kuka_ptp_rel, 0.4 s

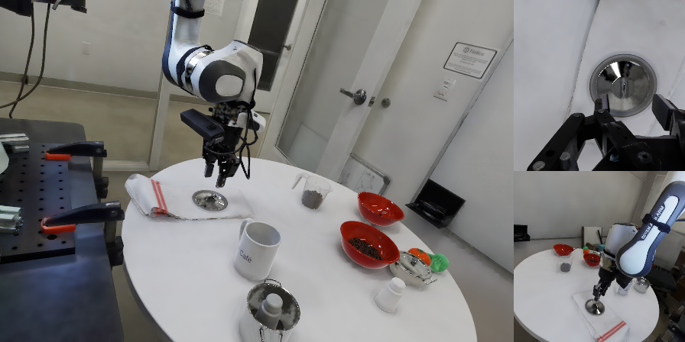R joints 13 39 -1 -132 -3 171 4, 483 111 83, 0 0 -100, -20 98 0, 52. Camera 123 -516 476, 56 72 -42, 83 -48 28

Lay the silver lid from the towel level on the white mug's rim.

PTP_REL {A1 0.43, A2 0.12, A3 -0.20, A4 0.12, A5 0.85, A6 0.00, A7 -0.55}
GRIP(51.2)
